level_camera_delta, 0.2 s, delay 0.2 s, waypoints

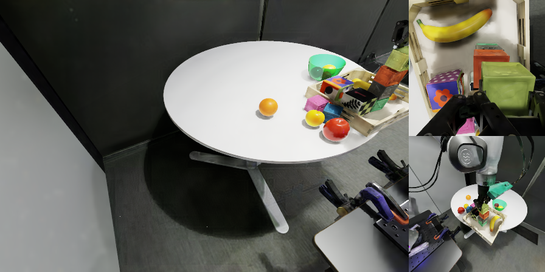R 611 325 616, 0 100 -1, 28 -1 -96, 48. Camera 529, -6 71 70, 100 8 0

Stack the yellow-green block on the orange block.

R503504511501501500460
